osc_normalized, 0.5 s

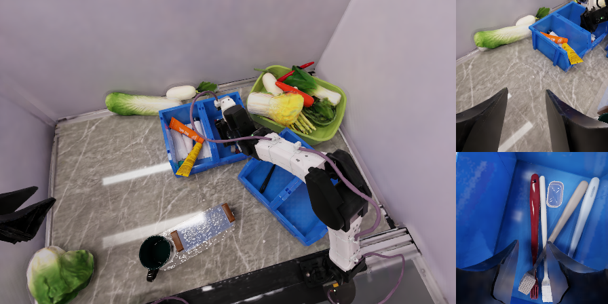R 520 -97 48, 71 22 -67, 30 -96 0, 39. L 334 366 308, 76 -63 -17, -64 -77 0, 50. Camera 140 -4 758, 39 -10 -91, -25 -97 0

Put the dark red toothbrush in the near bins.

[-0.003, -0.002, -0.005, -0.003, 0.003, 0.000, 0.08, 0.000, 0.000, 0.000, 0.000, 0.000, 0.000, -0.16]
